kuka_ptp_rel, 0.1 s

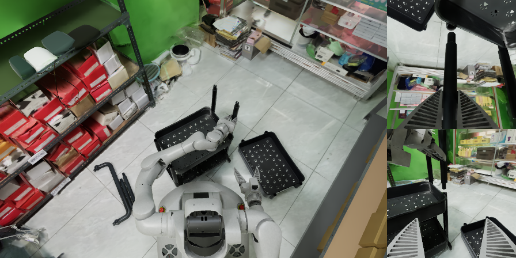R joints -127 3 9 -163 6 -18 5, 338 -267 529, 93 -1 -38, -2 -100 0, 119. L joints -9 14 66 -99 96 -38 -52, 646 -222 614, 74 -48 -47, 54 84 0, 25. Camera -138 21 1786, 52 1 -85, -3 -100 -3

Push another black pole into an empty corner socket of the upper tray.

R: GRIP(119.5)
L: PTP_REL {A1 0.11, A2 0.05, A3 0.07, A4 -0.05, A5 0.12, A6 0.11, A7 0.05}
L: GRIP(0.0)
